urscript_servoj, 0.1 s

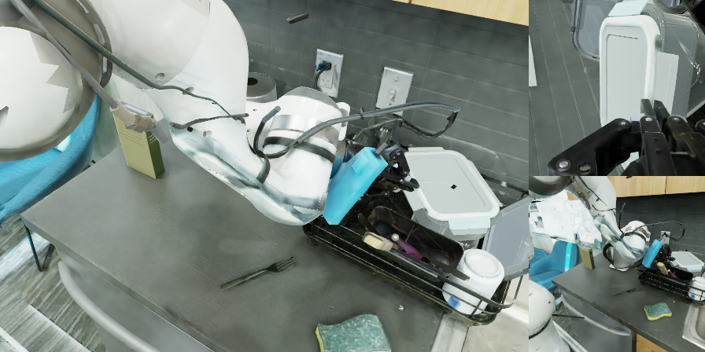R joints 3 13 -22 -123 -111 148 46, 628 -280 184, 52 -73 -44, -25 36 -90, 7. Camera 14 -340 695, 64 38 -66, 51 -86 0
servoj([0.0527, 0.2192, -0.3780, -2.1501, -1.9289, 2.5896, 0.7947])
rq_move(235)

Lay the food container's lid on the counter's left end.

servoj([0.0523, 0.1695, -0.3826, -2.1531, -1.8753, 2.5975, 0.7078])
rq_move(255)
